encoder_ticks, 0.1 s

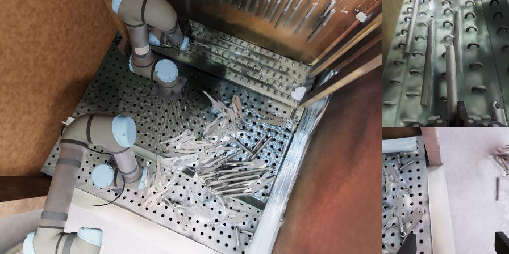R joints 25 -114 102 -89 -65 -63, 375 -535 554, 48 0 -88, 0 -100 0, 87. L joints 188 -80 154 -176 -127 91, -16 639 149, 59 23 -77, 10 -97 -21, 13. Camera 380 -106 1586, -9 17 -98, 88 48 0
2332,750,3204,1036,1310,1331,87,4185,1143,3800,43,603,3088,13

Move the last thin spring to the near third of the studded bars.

2332,750,3204,1036,1310,1331,87,4333,1148,3695,258,585,3278,0
